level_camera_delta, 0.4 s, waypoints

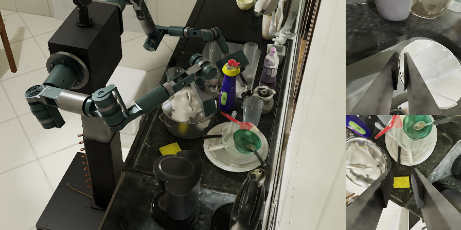R 124 1252 1307, 17 97 16, 30 11 -95, 27. L 342 1522 1782, 47 63 -61, -76 -7 -65, 7. Base. Head 0 52. Camera 1510, 0 70 72, 100 0 0

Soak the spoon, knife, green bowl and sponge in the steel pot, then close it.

R500500500500500500499 L501500501500500500533 B500500500 E500500
